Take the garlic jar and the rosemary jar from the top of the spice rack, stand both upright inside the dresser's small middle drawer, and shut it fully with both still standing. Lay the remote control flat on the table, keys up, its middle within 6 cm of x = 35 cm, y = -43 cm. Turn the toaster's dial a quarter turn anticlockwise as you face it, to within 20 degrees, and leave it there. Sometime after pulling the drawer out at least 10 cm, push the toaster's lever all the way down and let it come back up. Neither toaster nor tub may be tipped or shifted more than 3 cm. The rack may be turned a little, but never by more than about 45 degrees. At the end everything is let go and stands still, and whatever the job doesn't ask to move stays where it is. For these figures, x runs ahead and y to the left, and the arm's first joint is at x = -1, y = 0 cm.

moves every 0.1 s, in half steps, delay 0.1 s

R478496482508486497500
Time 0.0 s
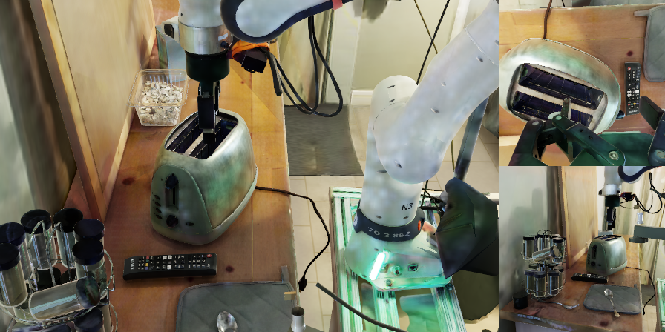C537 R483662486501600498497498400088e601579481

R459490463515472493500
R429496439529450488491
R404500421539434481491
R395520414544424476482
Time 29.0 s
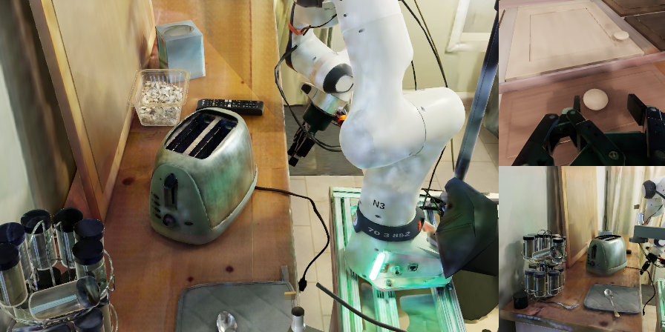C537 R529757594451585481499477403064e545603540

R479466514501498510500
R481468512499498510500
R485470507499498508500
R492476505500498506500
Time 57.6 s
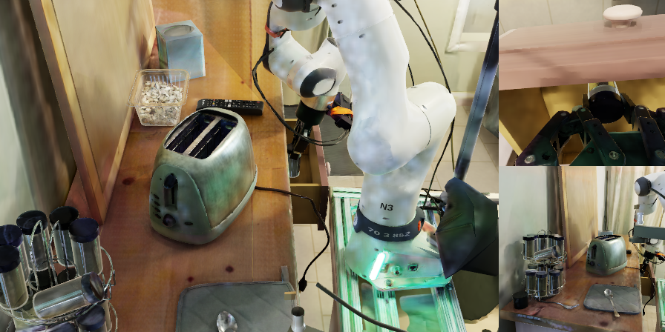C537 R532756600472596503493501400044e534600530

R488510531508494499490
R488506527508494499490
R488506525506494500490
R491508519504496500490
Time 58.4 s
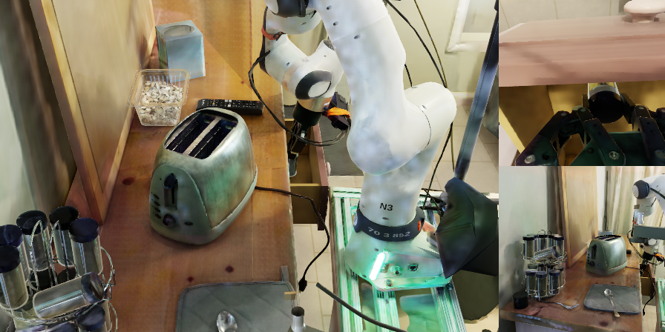C537 R530758604472596505495504400044e532603532

hold
R498496500
R498496498
R498496498
R500496498
R500496498
R500496498
R500496498
R500504498
R500510498
R500516498
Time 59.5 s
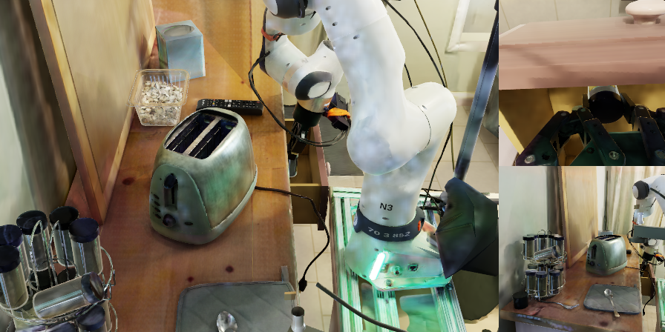C537 R530758604472596505495504400044e532604533

R500522498
R502522500
R504520502
R504516504
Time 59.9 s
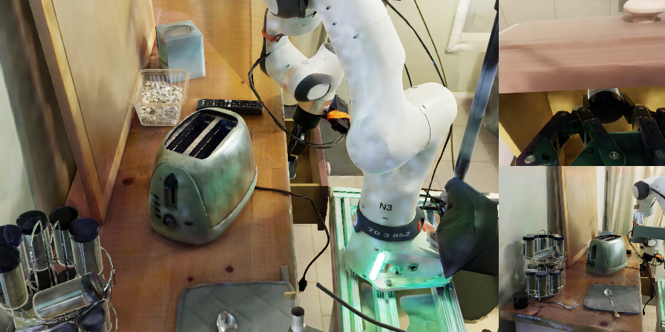C537 R530760603471596505495504400044e532604533

R502512506
R502510506502498498519
R502508506502498498519
R502508504500498498519
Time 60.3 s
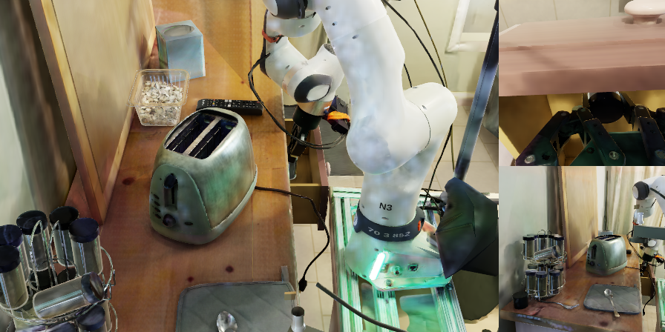C537 R530760604472596505495504400051e532605534

R502508502500500498513
R502506500
hold
hold
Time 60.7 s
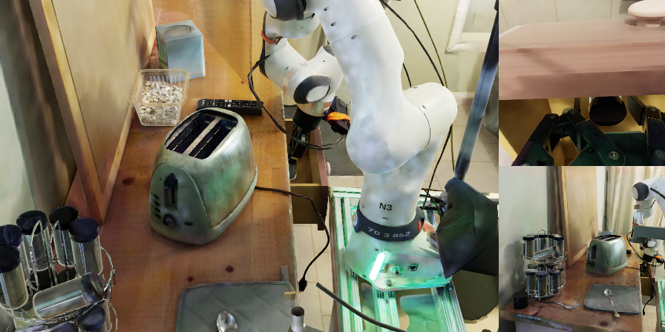C537 R530761604472596505495504400064e532606534

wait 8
R504466500
R508434499
R513378491498500500500
R518330476494502500500
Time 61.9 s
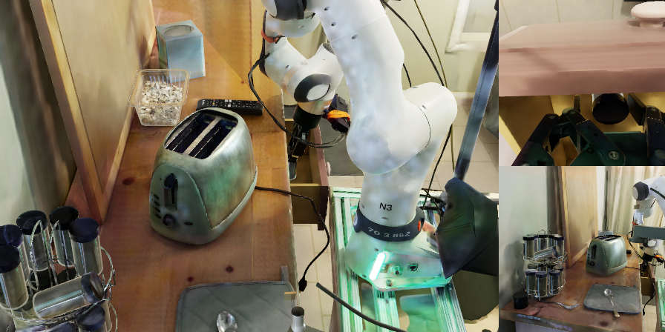C537 R531758606473596506496505400064e533603532

R506302443490504503500
R489294411485508507500
R464304374483508509500
R450324355483508509500
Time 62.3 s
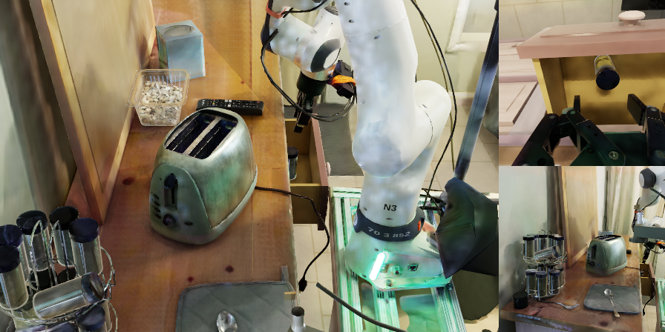C537 R533733606478597506495505400064e542589519

R454378369485506511500
R443392366487504513500
R464430395489504511500
R455416387491504509500
